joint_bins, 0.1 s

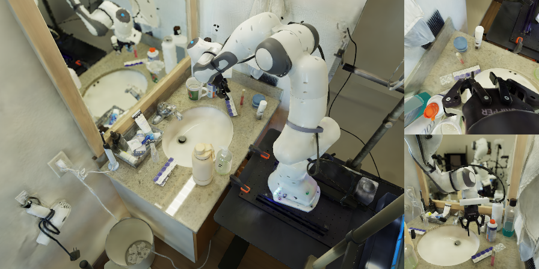R joints -28 21 9 -116 -27 113 -29, 440 -248 149, -44 -24 -86, -43 90 -3, 50. Camera -1 673 1193, 32 -50 -81, -84 -54 0

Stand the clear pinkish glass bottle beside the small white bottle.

130 126 130 126 131 130 133 148
